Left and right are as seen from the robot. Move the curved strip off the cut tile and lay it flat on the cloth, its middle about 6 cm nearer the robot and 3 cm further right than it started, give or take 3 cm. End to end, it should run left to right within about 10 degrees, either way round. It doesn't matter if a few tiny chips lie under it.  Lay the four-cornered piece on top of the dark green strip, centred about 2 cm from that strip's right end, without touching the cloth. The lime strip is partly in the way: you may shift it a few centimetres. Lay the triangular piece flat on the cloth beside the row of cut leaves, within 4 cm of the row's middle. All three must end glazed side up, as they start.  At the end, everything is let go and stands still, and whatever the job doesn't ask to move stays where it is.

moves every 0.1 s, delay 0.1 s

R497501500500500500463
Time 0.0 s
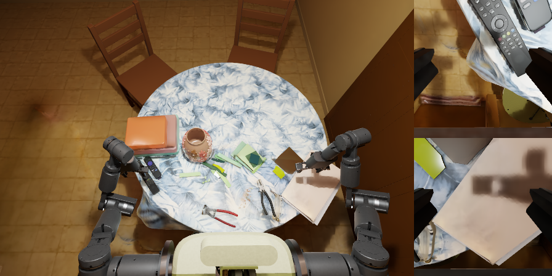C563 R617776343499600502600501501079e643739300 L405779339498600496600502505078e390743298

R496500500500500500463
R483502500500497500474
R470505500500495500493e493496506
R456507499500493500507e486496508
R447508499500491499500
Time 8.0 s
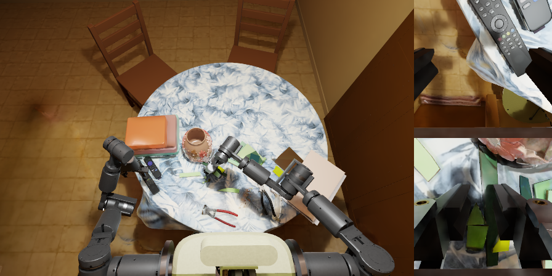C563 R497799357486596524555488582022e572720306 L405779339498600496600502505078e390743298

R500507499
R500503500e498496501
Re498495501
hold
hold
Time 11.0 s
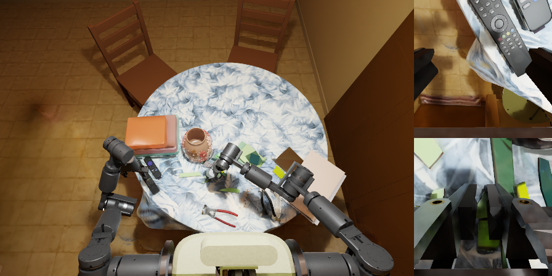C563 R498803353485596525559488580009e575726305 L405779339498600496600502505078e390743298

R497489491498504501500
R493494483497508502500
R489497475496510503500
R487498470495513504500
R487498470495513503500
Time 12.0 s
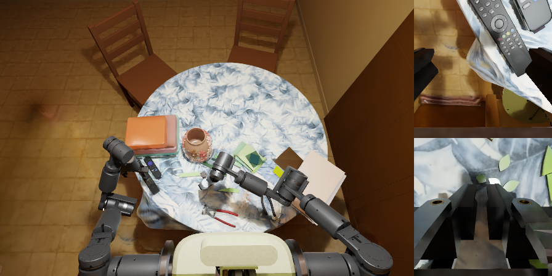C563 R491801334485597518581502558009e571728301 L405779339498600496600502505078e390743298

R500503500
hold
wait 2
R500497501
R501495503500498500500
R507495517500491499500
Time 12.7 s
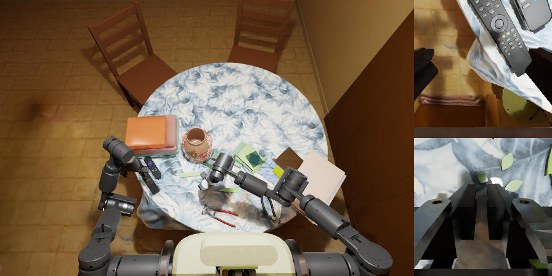C563 R491802334485597518581502559009e572728302 L405779339498600496600502505078e390743298

R513495529500484498500
R517497535500482498500
R517499537500481499500
R512502529500486499500
R508504519499491499500
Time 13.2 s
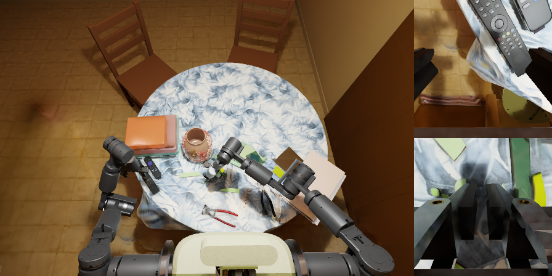C563 R498801350484598513558499581009e575722307 L405779339498600496600502505078e390743298

R504504508500495500500
R500503502
R500502500
hold
hold
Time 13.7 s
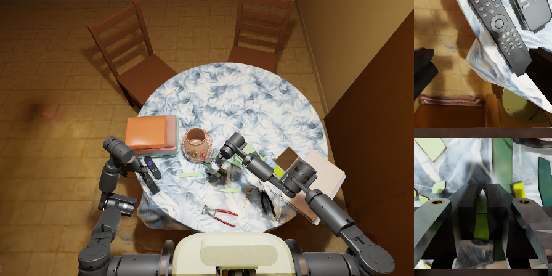C563 R499802354482598512553499585009e575720308 L405779339498600496600502505078e390743298

hold
R500501500
R499502499
R499502499
hold
R500502500
R500503500
hold
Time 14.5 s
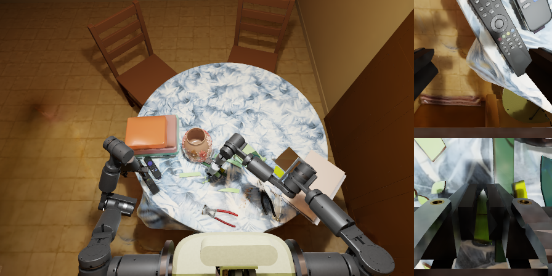C563 R499803353482598512553500585009e575720308 L405779339498600496600502505078e390743298

hold
R500501500
R500502500
R500503499
R500502500
R500502500
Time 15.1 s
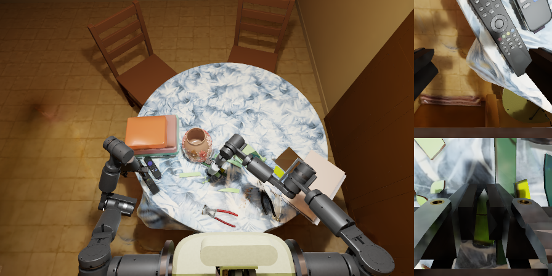C563 R499804353482598512553500584009e575721307 L405779339498600496600502505078e390743298

R500500500
R500500500
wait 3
R500500499
R499500498
R498500497
R497500497
R497500497
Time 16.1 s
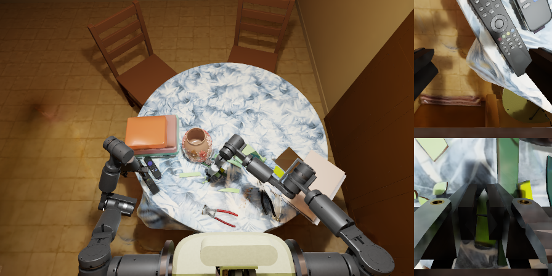C563 R498804353482598512553499585009e575721307 L405779339498600496600502505078e390743298

R498500497
R499500497
R499501498
R499501498
R499500498
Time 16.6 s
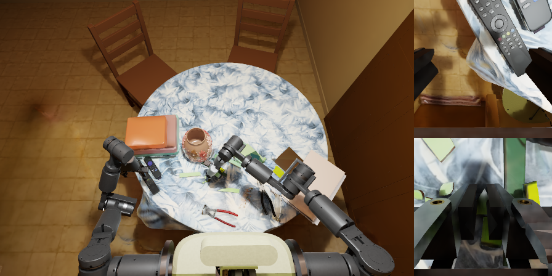C563 R497804351482598512553499585009e574721307 L405779339498600496600502505078e390743298

R498500498
R498500497
R498500497
R499500498
R499500498
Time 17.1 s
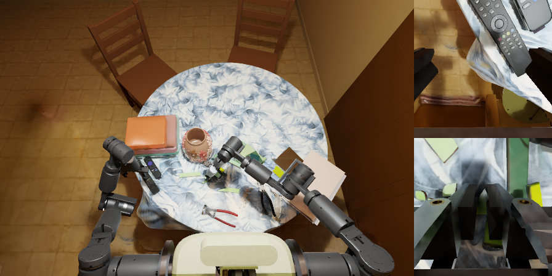C563 R497804351482598512553499585009e574722306 L405779339498600496600502505078e390743298

R499500498
R499500497
R499500497
hold
hold
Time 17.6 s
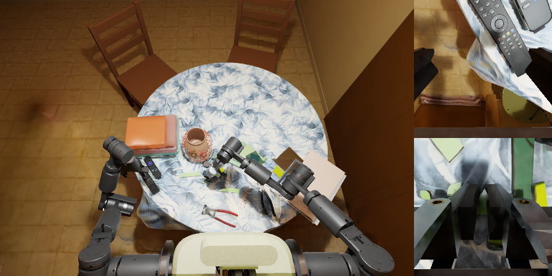C563 R496804350482598512553499585009e574722306 L405779339498600496600502505078e390743298

hold
R500500500
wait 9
R500498501
R500497501
R500498501502502502515
R500498501503505505515
R501500501503506506512
R501500501504506506500
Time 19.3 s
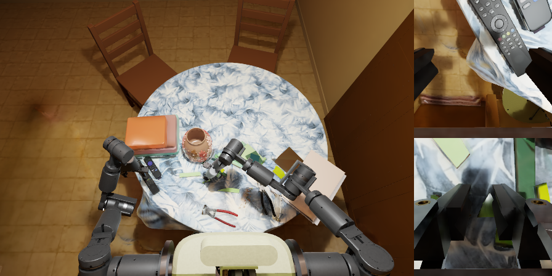C563 R495802349478596515557500582022e577725306 L405779339498600496600502505078e390743298

R501501501503503503500
R502501501
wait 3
R500500501
R501501501
R501501502
R501501502
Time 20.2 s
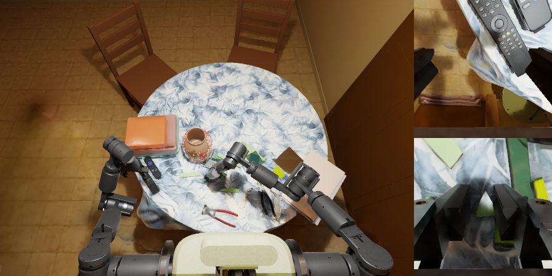C563 R496803350475595519561500579022e582729307 L405779339498600496600502505078e390743298

R501501501
hold
R500502500
R500503500
hold
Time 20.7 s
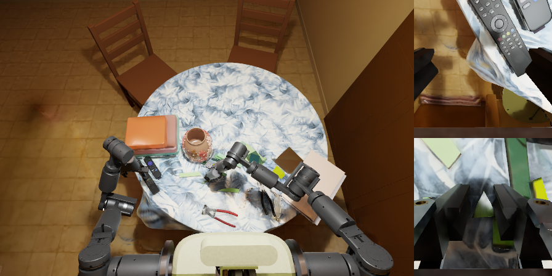C563 R496803350475595519561500579022e582729307 L405779339498600496600502505078e390743298

R499501501e500495502
R500502501e500495502
R500502500
R500502500
R500500500
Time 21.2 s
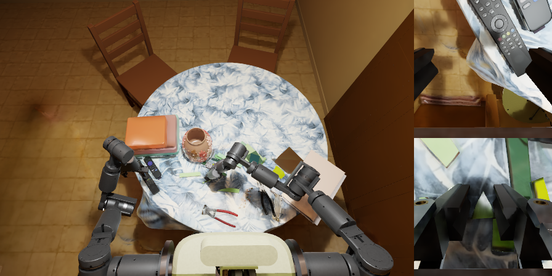C563 R496804350475595519560500580022e583729307 L405779339498600496600502505078e390743298

R500500500
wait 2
R502500500
R503500501
R502501501
R501502500
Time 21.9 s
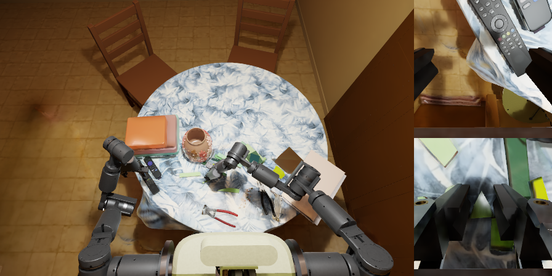C563 R496804350475595519560500580022e583729307 L405779339498600496600502505078e390743298

hold
hold
R500501500500500500486
R500501500500500500486
R500501499500500500490
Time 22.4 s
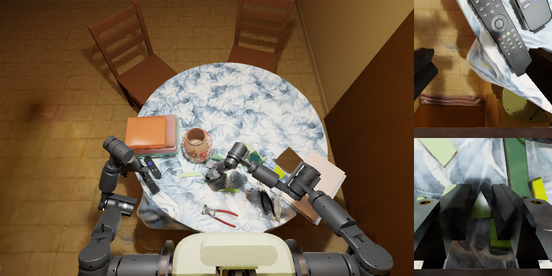C563 R496804350475595520560500580017e584729307 L405779339498600496600502505078e390743298

R504502501500501499495
R501498501500500500495
R500499500500500500495
R500500500500500500504
R500499500
R500493500
R500487500
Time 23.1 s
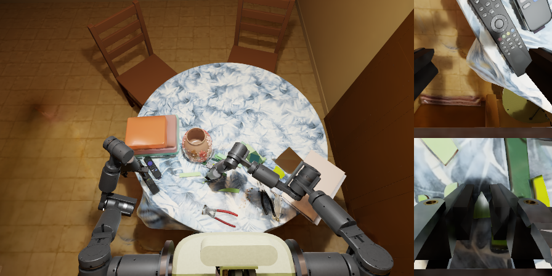C563 R497804350475595519560500580014e584729307 L405779339498600496600502505078e390743298

R498488495500503500500
R496492489500506500500
R492496481499509500500
R490498475499513499500
R490499473499513499500
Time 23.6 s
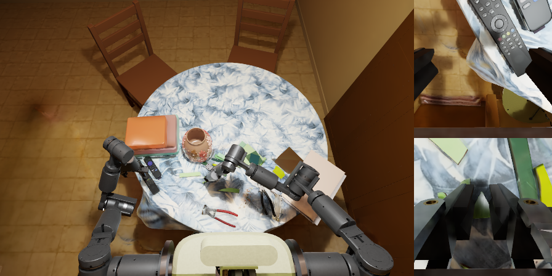C563 R496800345478595521571500571014e582729307 L405779339498600496600502505078e390743298

R489499473500512499500
R493503481500508499500
R495506488500504500500e495499497
R498507495e499499500
R500506499
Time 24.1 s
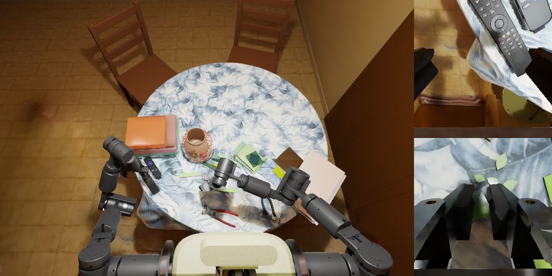C563 R492801334483596524581500558014e575730302 L405779339498600496600502505078e390743298

R500503500
hold
hold
hold
R499502501
R499504502
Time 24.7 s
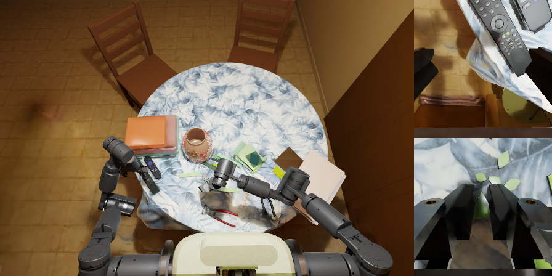C563 R492802334483596524582500558014e575730302 L405779339498600496600502505078e390743298

R499505501
R499504501
R499502501500500500514
R499500500500500500512
R500497500500500500509
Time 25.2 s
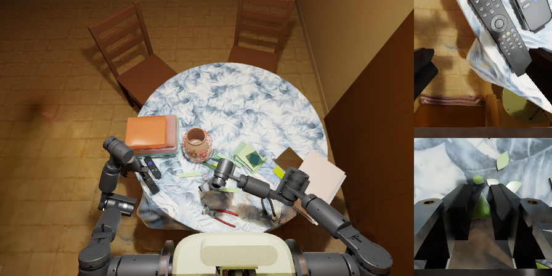C563 R491804335483596524582500558020e575730302 L405779339498600496600502505078e390743298

R500494500
R500490501499501500500
R501486503499502500500
R506490506495513501500
R510496509492524501500
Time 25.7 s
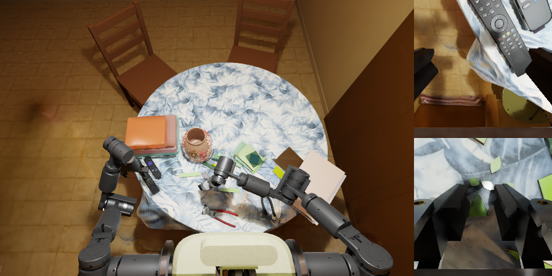C563 R493800336484596523584501553024e574728303 L405779339498600496600502505078e390743298

R514499510489532501500
R517500511487538501500
R518500513486539501528
R517500512486539502528
R517501512487537502520
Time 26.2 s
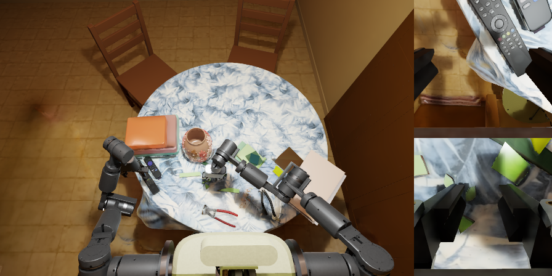C563 R501800342493599508599508487040e569722304 L405779339498600496600502505078e390743298

R516502511488535501500
R510504508492523501500
R506506504496512501500
R502505502498506500500
R500505500
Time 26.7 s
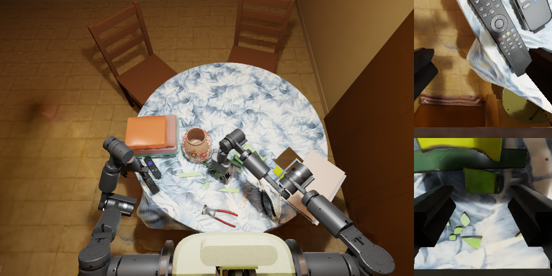C563 R507802346492600495583504444051e568716306 L405779339498600496600502505078e390743298

R500502500
hold
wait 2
R498500499500498501494
R498500499501497501494
R499500499501497500495
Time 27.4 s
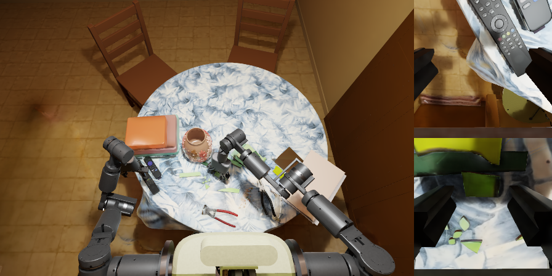C563 R506803347491600495583505445048e568716306 L405779339498600496600502505078e390743298

R499502499
R499502499500499500500
R499502499500498501500
R499502500
R500502500
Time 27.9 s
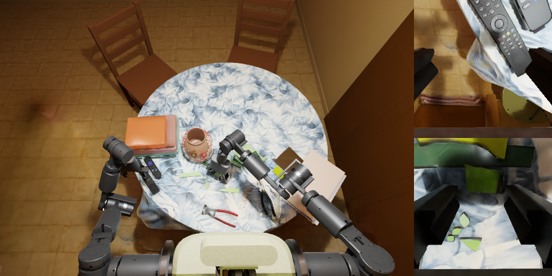C563 R506804346491599495585506448044e568717306 L405779339498600496600502505078e390743298

R500502500
R500502500
R500502500
R500503500
hold
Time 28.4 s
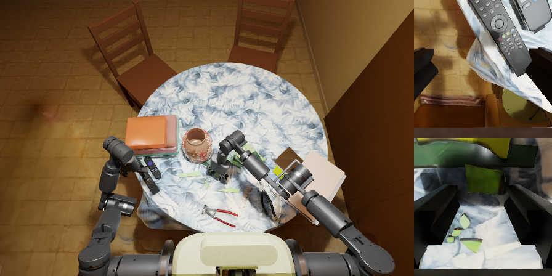C563 R505805346490599495585506448044e568717305 L405779339498600496600502505078e390743298

hold
R500501500
R500502500
R500502500
R500500500
hold
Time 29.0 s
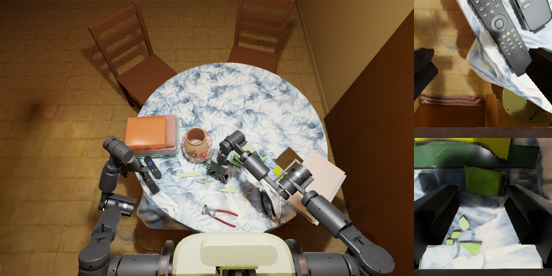C563 R506805346491599495585506448045e568717305 L405779339498600496600502505078e390743298

R501500500
hold
hold
hold
R500500500500500500478
R500499500500500500478
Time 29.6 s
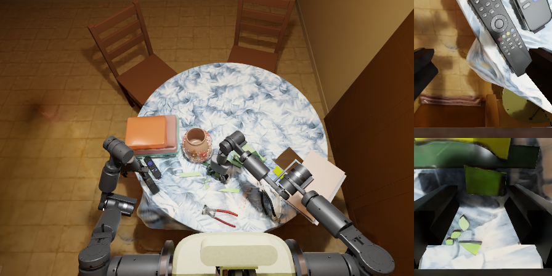C563 R506805346491599495585505448041e568717305 L405779339498600496600502505078e390743298

R498497500500500500486
R498497502501499501491
R501496500500500500491
R501495499500500500491
R502493499
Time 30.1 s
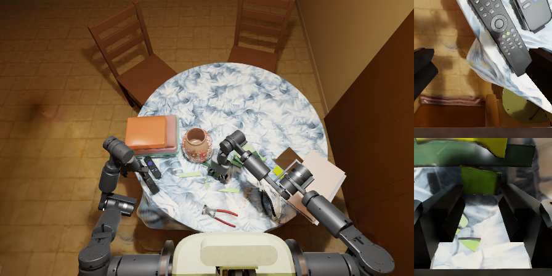C563 R506804346490599496585506448033e569718306 L405779339498600496600502505078e390743298

R503492498499500500490
R511495492496498500490e511503505
R518498486494496501490
R522500486493496501490
R522500486493497501490
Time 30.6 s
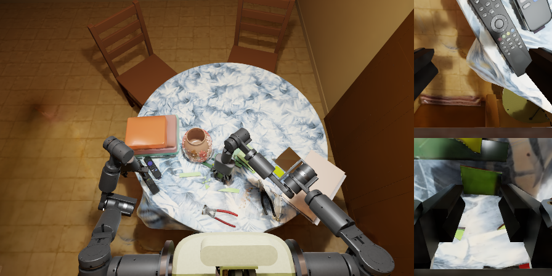C563 R511801342490599489587503451033e574720308 L405779339498600496600502505078e390743298

R516501498496498501490
R510503509
R505501510
R504501509
R502501505
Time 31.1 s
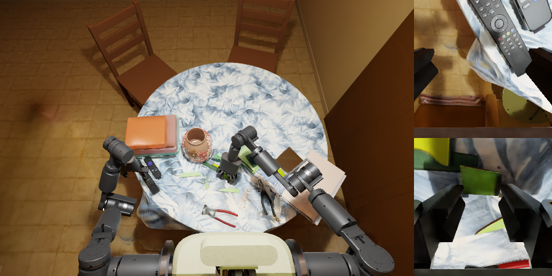C563 R518802342490598483589501454033e579721309 L405779339498600496600502505078e390743298

hold
hold
hold
R499501501
R498502502
R495502504
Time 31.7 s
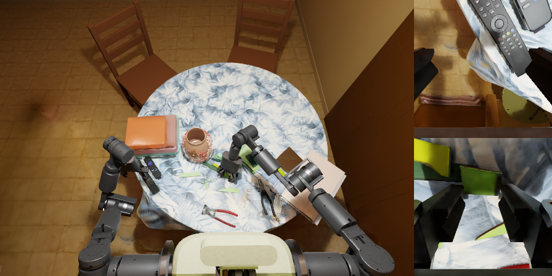C563 R519803343490598483589501453033e578720310 L405779339498600496600502505078e390743298

R493501506
R492500507
R492500507
R493499506
R495498504
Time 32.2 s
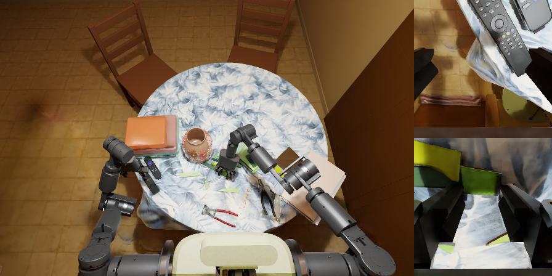C563 R515804347490598483588501453033e572711309 L405779339498600496600502505078e390743298

R498499502
hold
hold
hold
hold
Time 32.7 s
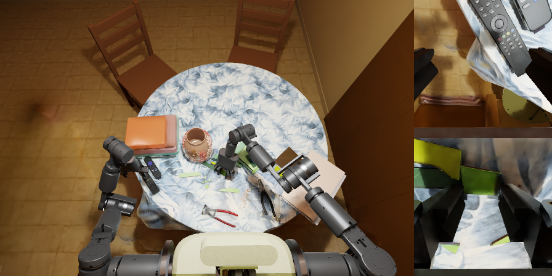C563 R515804347490598483588501453033e568706309 L405779339498600496600502505078e390743298

hold
R499501499
R499502498
R499501499
R499501499
R500500499500500500514
R500500500500500500510
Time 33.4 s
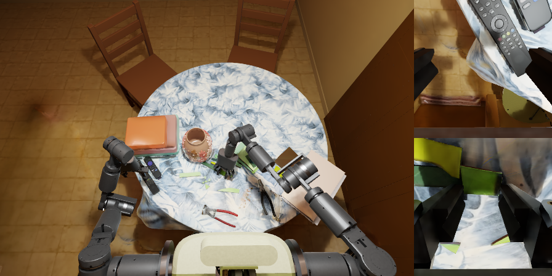C563 R514804347490598483589502454034e568706309 L405779339498600496600502505078e390743298

R500495501500500500508
R500491501
R502483501500500500536e508512502
R504475500500499500536e511515503
R520478494502495499526
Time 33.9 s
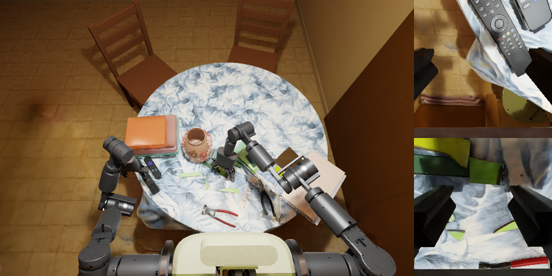C563 R513797347489598484589502455060e571709309 L405779339498600496600502505078e390743298

R531480489504492498508
R544483483505489497500
R550481482506487497500
R552480481506486497500
R552479482506486497500
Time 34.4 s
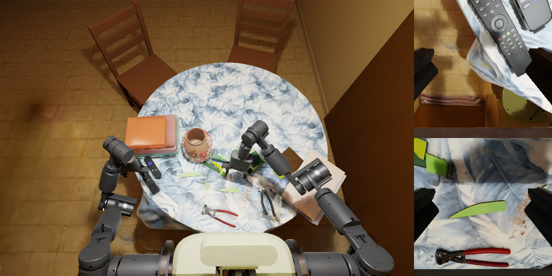C563 R533785340495600492596503473077e590725312 L405779339498600496600502505078e390743298

R547480484506488497500
R543482485505489498500
R527489491503493499500
R514496495501497499500
R505498498
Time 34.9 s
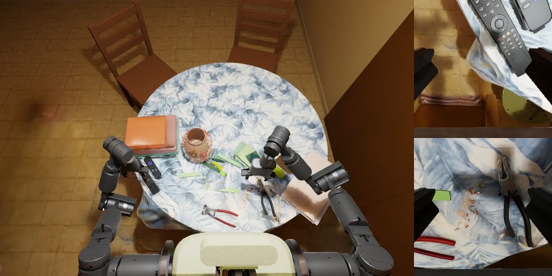C563 R554777333500600499600500491077e607729313 L405779339498600496600502505078e390743298

hold
hold
hold
hold
hold
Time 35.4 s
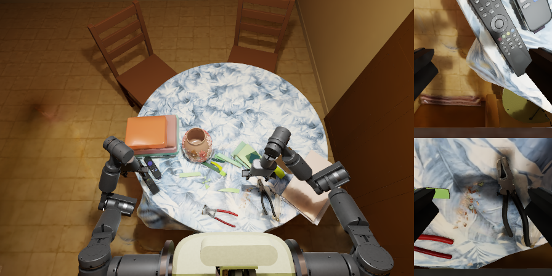C563 R554776333500600500600500492077e608729313 L405779339498600496600502505078e390743298

hold
hold
hold
hold
hold
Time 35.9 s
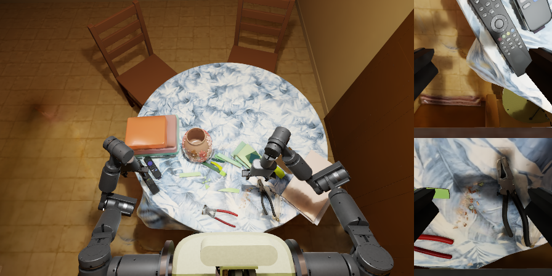C563 R554776333500600500600500492077e608729313 L405779339498600496600502505078e390743298

hold
hold
hold
hold
hold
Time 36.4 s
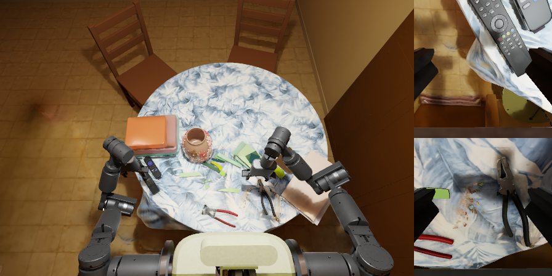C563 R554776333500600500600500492077e608729313 L405779339498600496600502505078e390743298

done
